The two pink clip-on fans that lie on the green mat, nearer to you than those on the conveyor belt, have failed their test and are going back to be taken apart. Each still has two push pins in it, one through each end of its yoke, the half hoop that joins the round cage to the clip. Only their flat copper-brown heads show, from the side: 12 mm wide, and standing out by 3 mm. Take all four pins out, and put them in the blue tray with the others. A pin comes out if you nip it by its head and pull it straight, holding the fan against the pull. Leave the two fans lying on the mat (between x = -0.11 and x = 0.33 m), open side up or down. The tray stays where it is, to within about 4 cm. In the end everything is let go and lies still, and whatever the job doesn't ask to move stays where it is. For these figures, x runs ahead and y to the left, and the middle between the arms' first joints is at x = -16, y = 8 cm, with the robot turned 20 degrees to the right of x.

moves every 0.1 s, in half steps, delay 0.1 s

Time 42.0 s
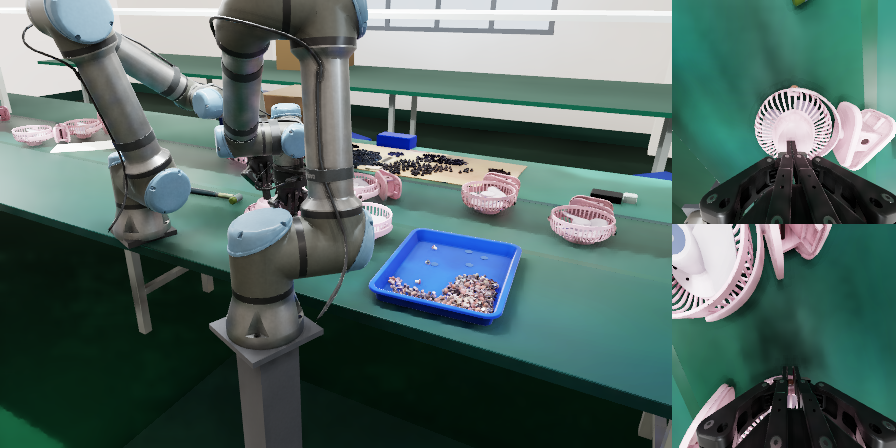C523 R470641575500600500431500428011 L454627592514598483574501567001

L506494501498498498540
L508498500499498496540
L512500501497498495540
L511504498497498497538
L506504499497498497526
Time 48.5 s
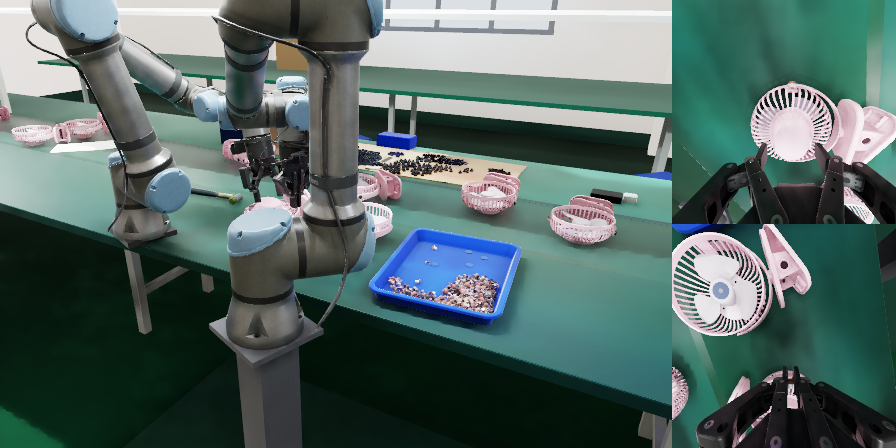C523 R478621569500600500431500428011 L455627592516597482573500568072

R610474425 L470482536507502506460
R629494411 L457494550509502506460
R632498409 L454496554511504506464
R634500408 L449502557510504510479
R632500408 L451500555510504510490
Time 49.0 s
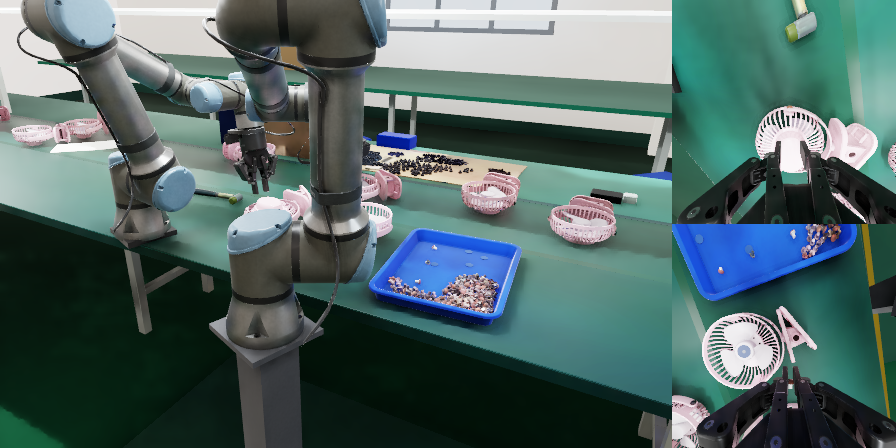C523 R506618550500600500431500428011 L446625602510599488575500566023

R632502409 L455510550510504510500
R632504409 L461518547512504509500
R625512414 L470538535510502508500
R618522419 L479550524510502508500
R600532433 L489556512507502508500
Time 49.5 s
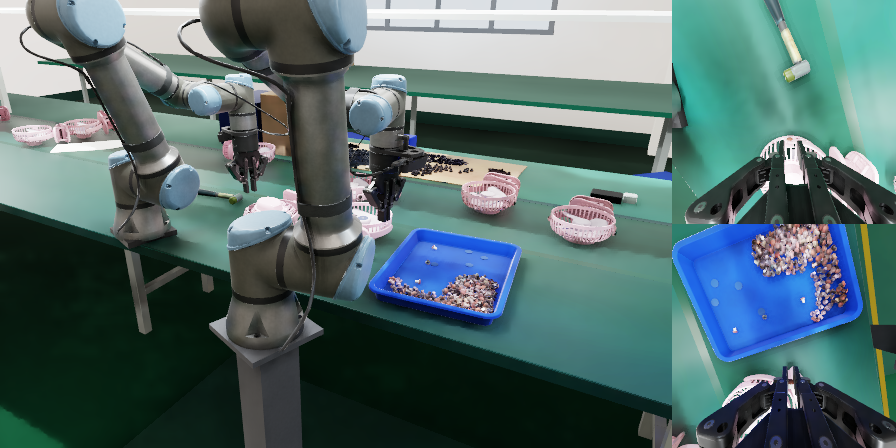C523 R533619532500600500431500428011 L438629611503600496577500564021

R588538441 L495554505507504508500
R564540456 L498546500
R553540464 L498538500
R534532476 L500526500
R525526481 L500520500
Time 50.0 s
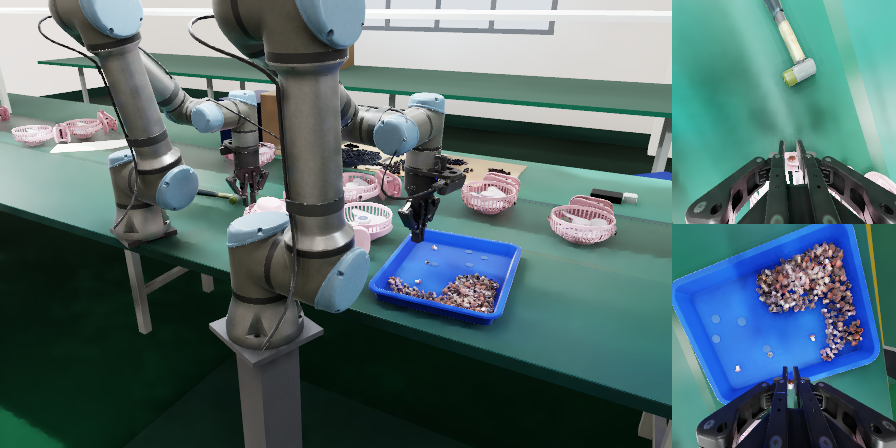C523 R551628520500600500431500428011 L437640612499600500578501563021

R510514490 L500510500
R505508497 L500506500
R500502500
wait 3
R500512500 L505500495
R500524500 L510500492
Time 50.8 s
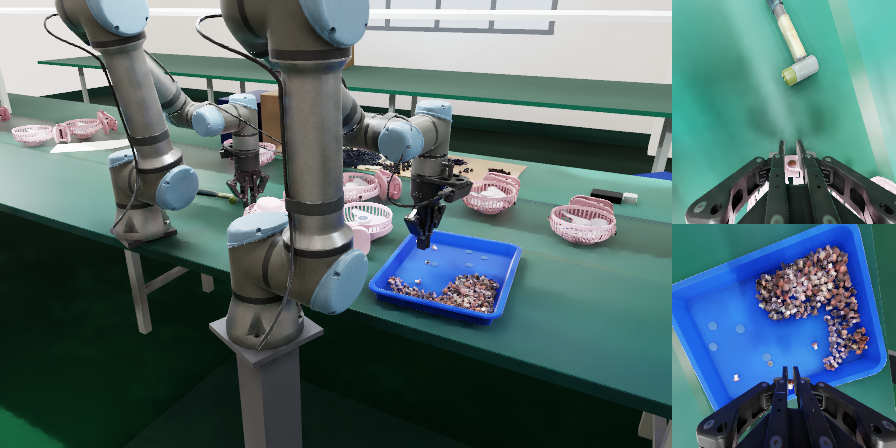C523 R553629519500600500431500428011 L437642612499600500578501563021

R498540500 L515500489
R498546498 L514498491
R498544498 L510498492
R498538498 L507498495
R498528500 L505500497500498498493
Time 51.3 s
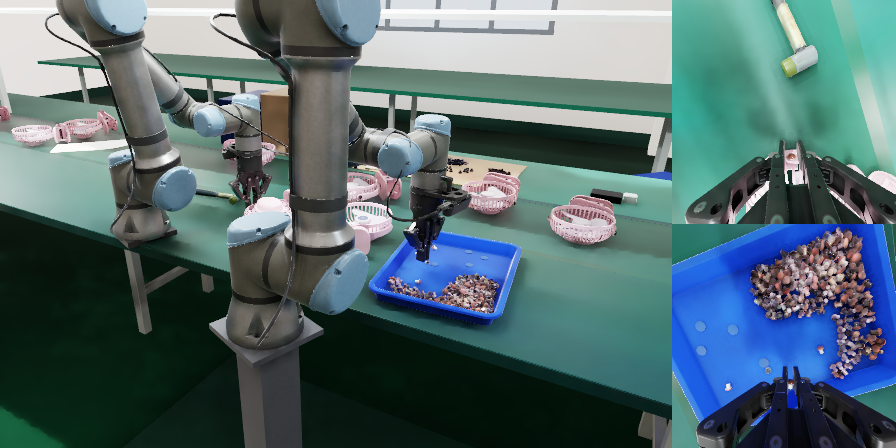C523 R553638519500600500431500428011 L439642610499600500578501563021

R498522500 L504500499500498498493
R498512500500500502514 L502500498500500500479
R498506498500500502513 L502498498500500500485
R500502498500500500513 L502498498500500500486
R500502500500500500505 L502500500500500500490
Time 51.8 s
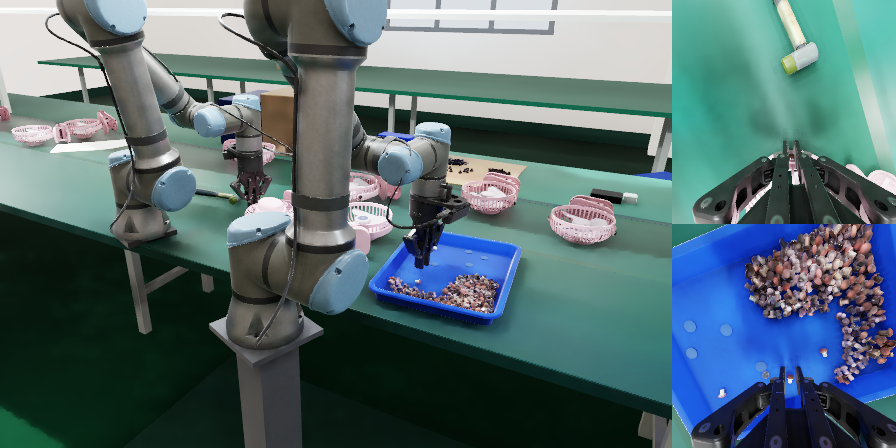C523 R553641519499600500431500428024 L440642609500600500577500563011

L500500500500500500490
L500500500500500500490
hold
hold
hold
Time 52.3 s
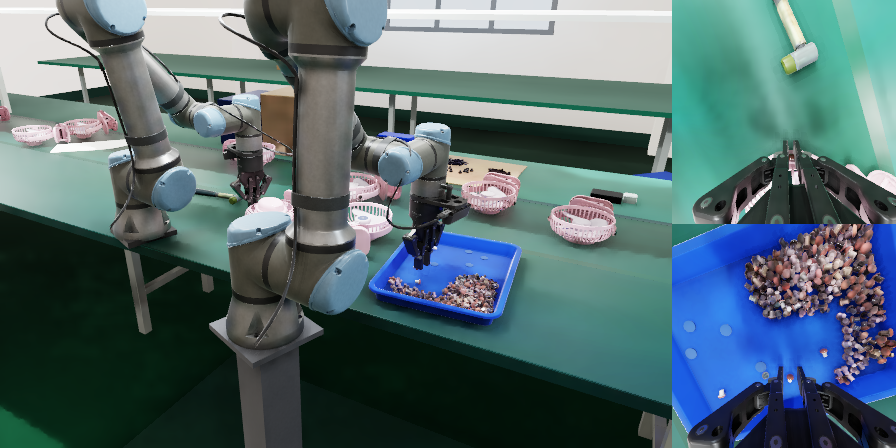C523 R552641519499600500431500428024 L440641609500600500577500563011

R500476500
R500454500
R497416503
R492398507
R470398524
R448416540
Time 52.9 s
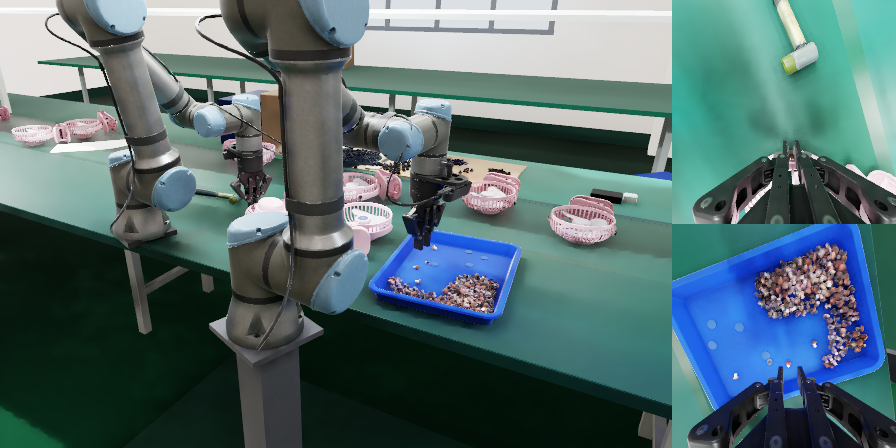C523 R551627520499600500431499428024 L440641609500600500577500563011

R414448566502500502540
R395466578503502503540
R378486591507502506540
R375494590507502506536
R374500594507502506523
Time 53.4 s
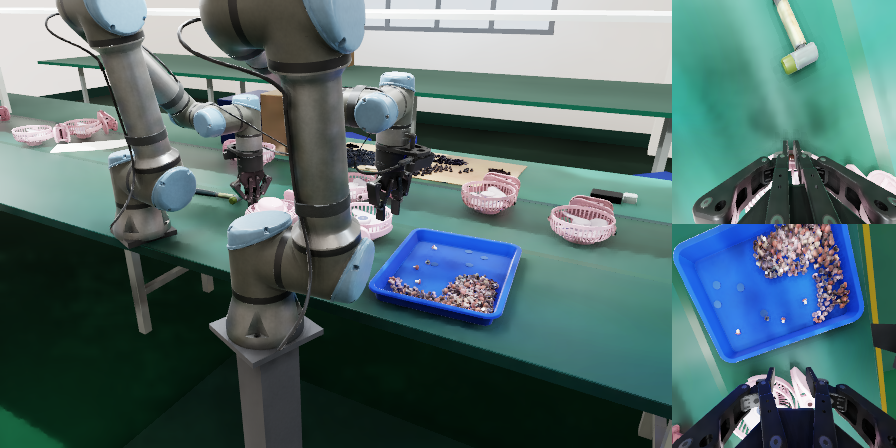C523 R530617536497600503430500429057 L440641609500600500577500563011

R372500593507502506510
R374500594509502508500
R372502593509502508500
R374502594507502508500
R373500596507502508500
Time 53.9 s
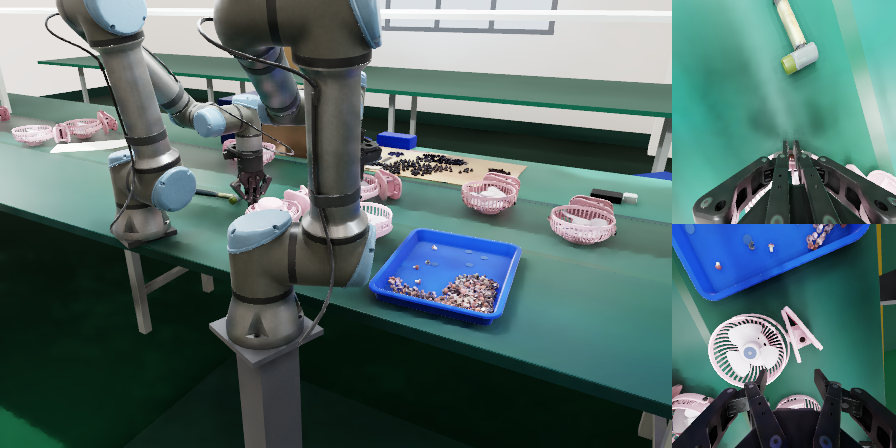C523 R501617557492599509429500430074 L440641609500600500577500563011

R374500594507502508500
R374500594509502508500
R381504589507502508500
R388508586507502508500
R405518574505502505500
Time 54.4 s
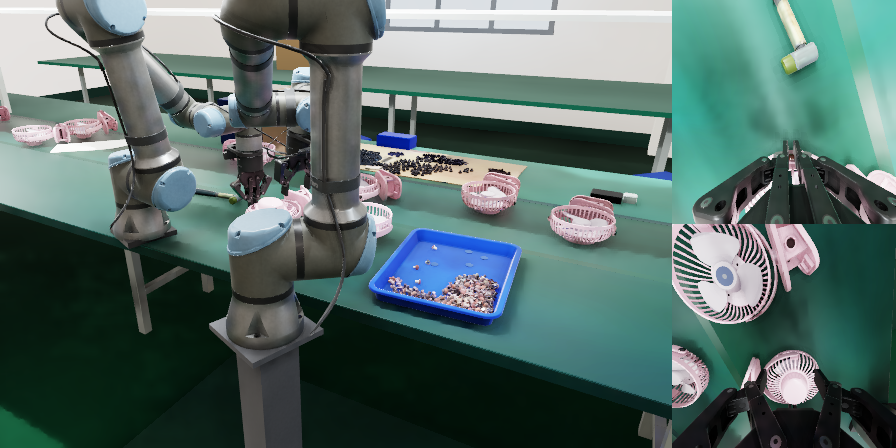C523 R470618581486598515428500431074 L440642609500600500577500563011

R418526566505502505500
R442532551503500503500
R454534543503500503500
R471530529
R481524523
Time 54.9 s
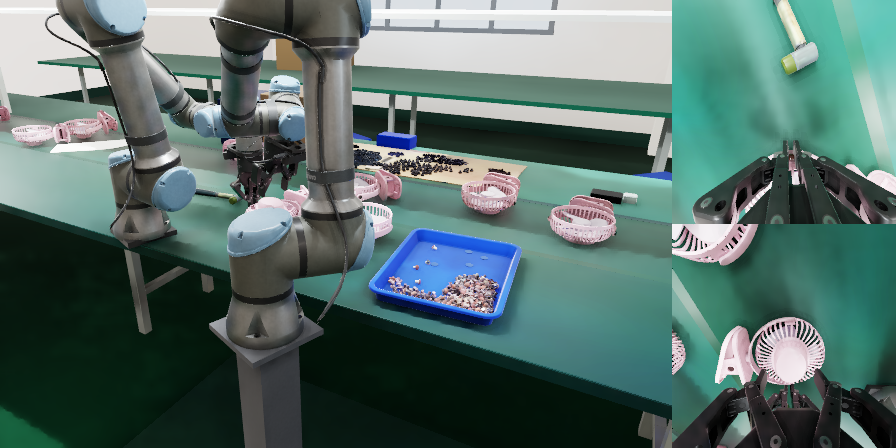C523 R456624592483597518427500431074 L440642609500600500577500563011

R492512510
R497504505
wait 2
R498506498
R497512497
R497520497
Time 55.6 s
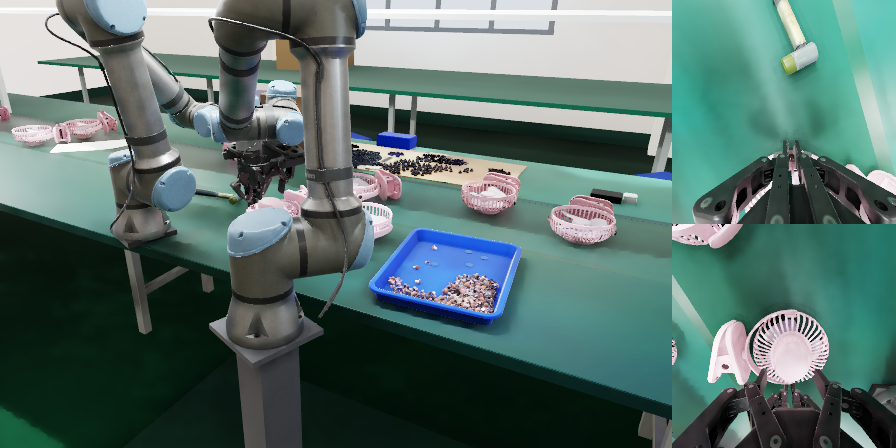C523 R455626594483597518427500431074 L440642609500600500577500563011

R498522498
R500520498
R500516498
R500512500500500500495
R500508498500500500495
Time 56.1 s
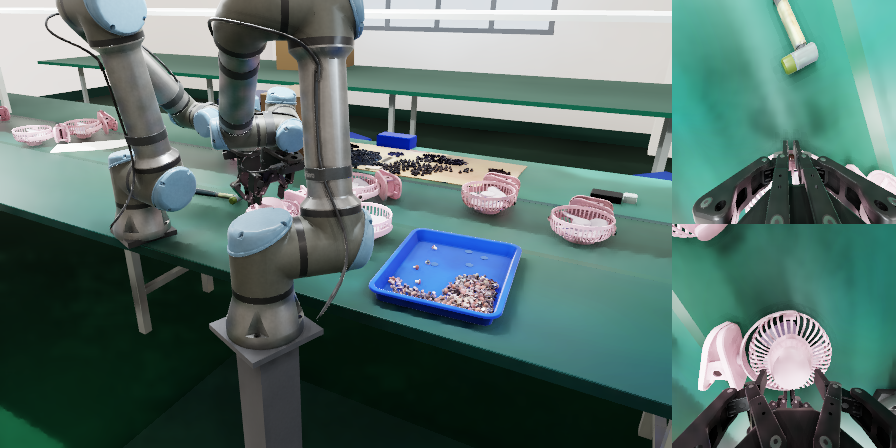C523 R454630594483597518427500431074 L440642609500600500577500563011

R500504498500500500460
R500502498500500500460
R500502500500500500460
R500502500500500500460
R500502500500500500460
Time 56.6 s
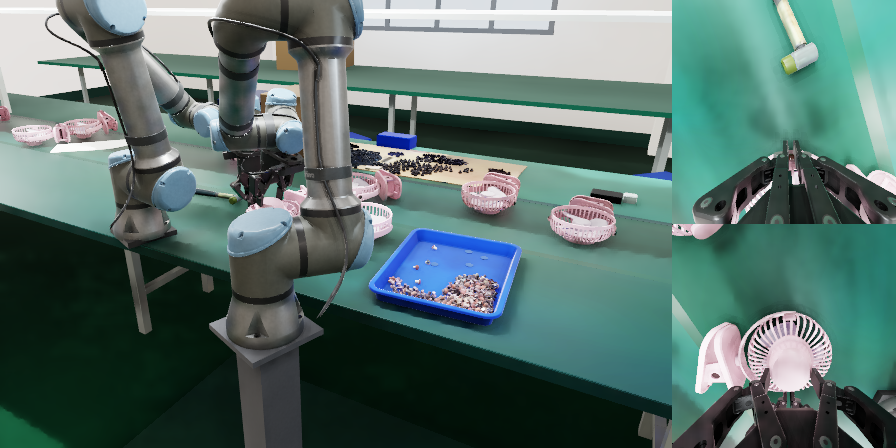C523 R454631593483597518427500431065 L440642610500600500577500563011

R500502500500500500460
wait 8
L500500502
R500500500 L498502502
L495502505
L492502509
L487500514
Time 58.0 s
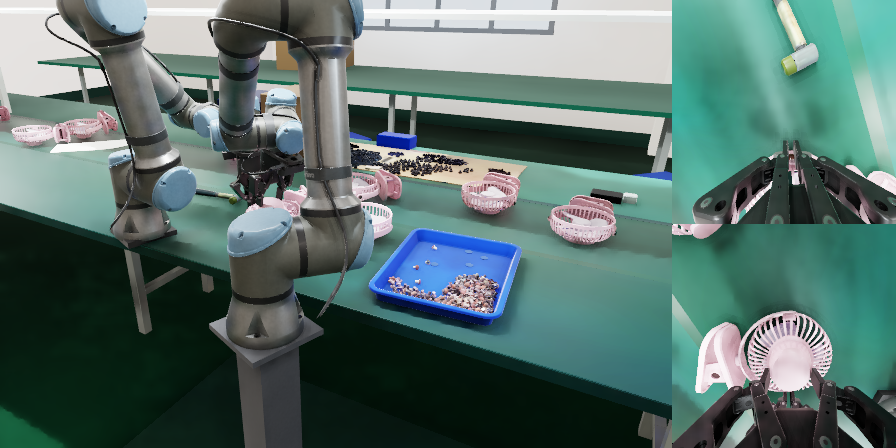C523 R454631593483597518427500431065 L439642610500600500577500563011

L487500514
L485500513
L487500514
R500500500500500500514 L487478512
R500500500500500500509 L492456509
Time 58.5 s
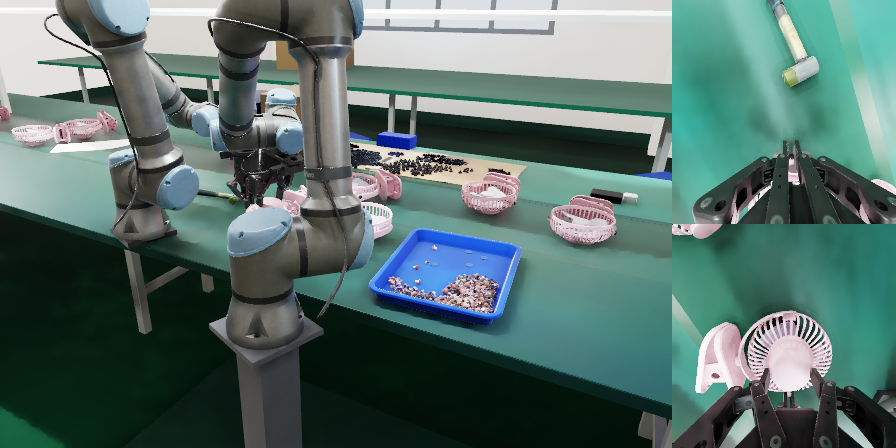C523 R454631593483597518427500431065 L437642613500600499577501563011

R500480500500500500509 L496418507
R500458500500500500505 L499400506
R503428495 L517400496
R509414488 L532416482
R528422457500500500500 L575446457
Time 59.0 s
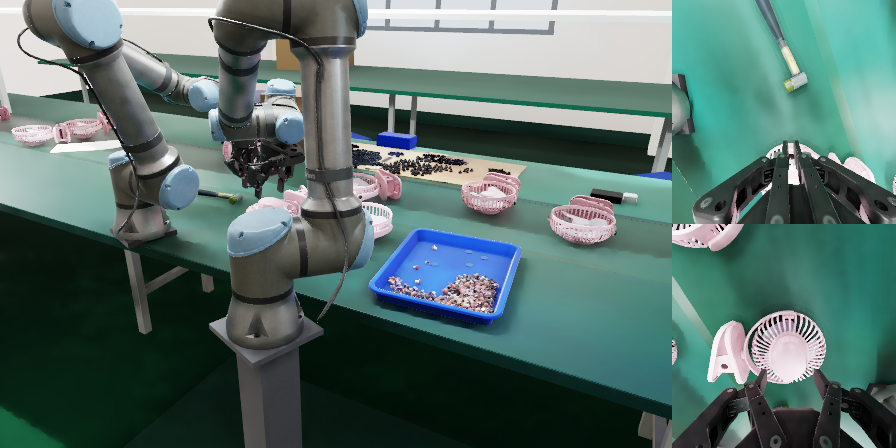C523 R455621592483597518427500431073 L438622612500600499577501563011

R544440430497500497500 L603466440
R563470395495500495500 L631490424
R573484380493500492500 L633496422
R579496370491500492500 L638500419
R579496372491500492500 L638500419
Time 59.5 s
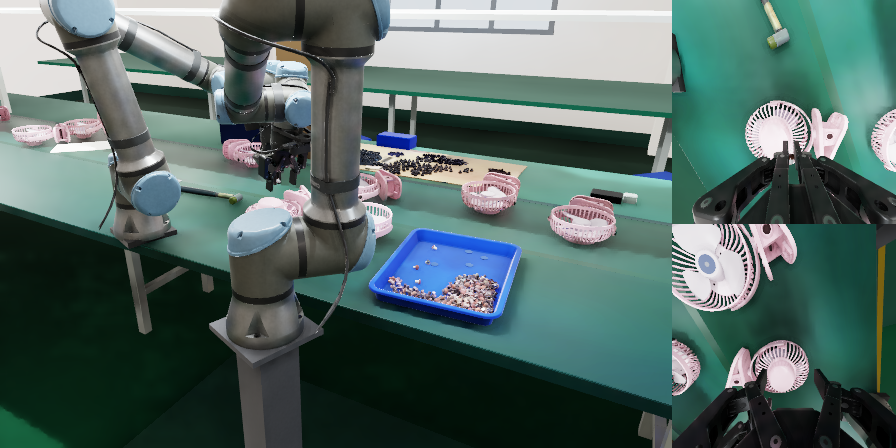C523 R467613572487598514427500432073 L462618598500600500577500563011

R579498372491500492500 L638500419
R579498372492500490500 L638500419
R579498372490500490500 L638500419
R578500374490500490500 L638500417
R574500381491500492500 L638502417
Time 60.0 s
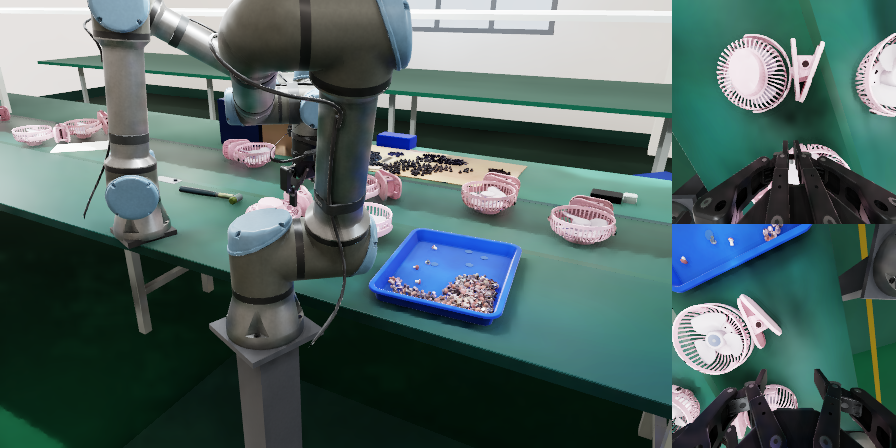C523 R487613540495600505427500432074 L497617577500600500577500563011

R569500388493500492500 L638502419
R557498406493500494500 L638502419
R547500422495500495500 L636502419
R532500447 L636504417
R522500462 L636506417
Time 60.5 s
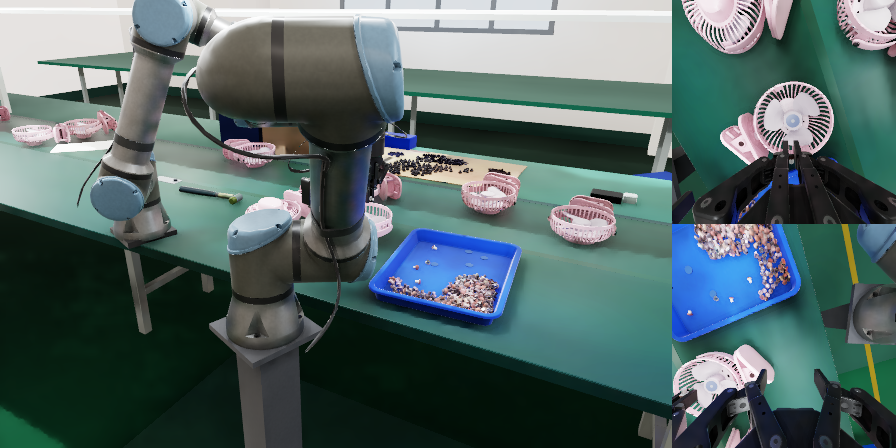C523 R500613519500600500427500432074 L529617559500600500577500563011

R510500482 L629516421
R504500491 L622524428
L601536438
L589542445
L566544459
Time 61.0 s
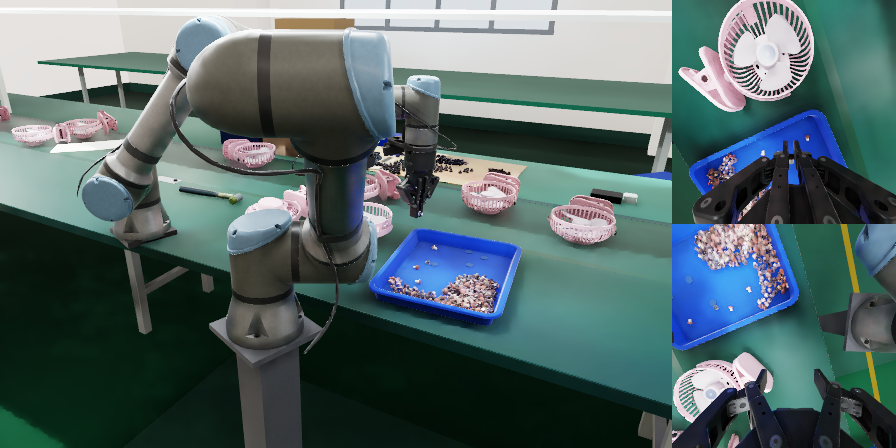C523 R501613517500600500427500432074 L553622544500600500577500563011

L554542467
L535534479
L526528483
L512514492
L505508495
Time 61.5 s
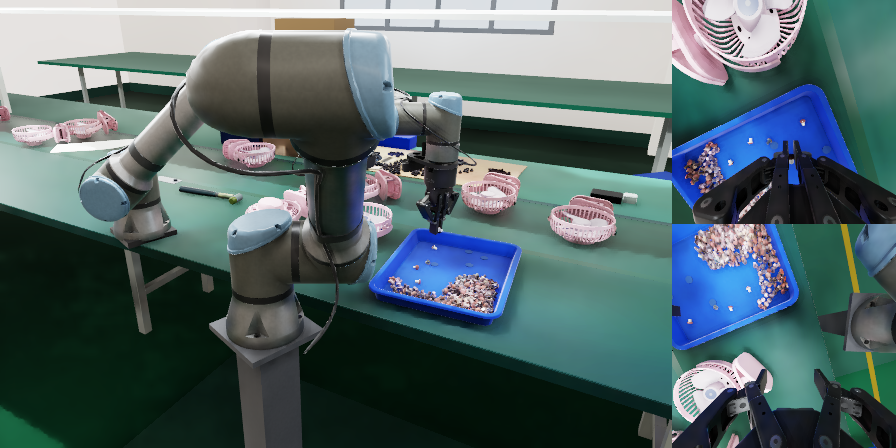C523 R501613517500600500427500432074 L563629538500600500577500563011

hold
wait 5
L500520500
L500538500
L500556500
L500558500
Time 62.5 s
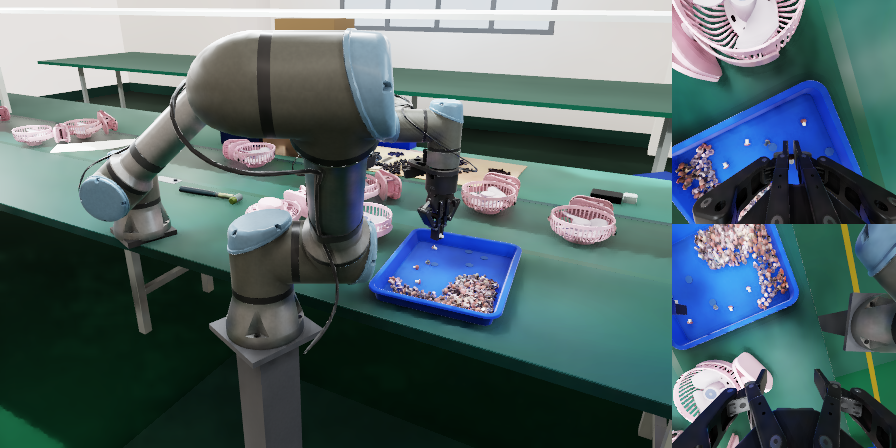C523 R501613517500600500427500432074 L564635538500600500577500563011

L498548500
L498536500
L498520500500500500514
L498510500500500500514
L498504500500500500514
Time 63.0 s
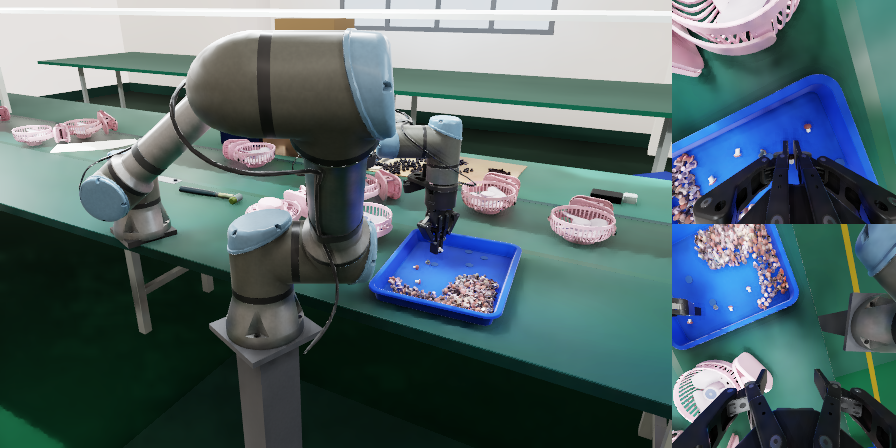C523 R501613517500600500427500432074 L564642538500600500577500563018

L498500500500500500506
hold
hold
hold
L500478500
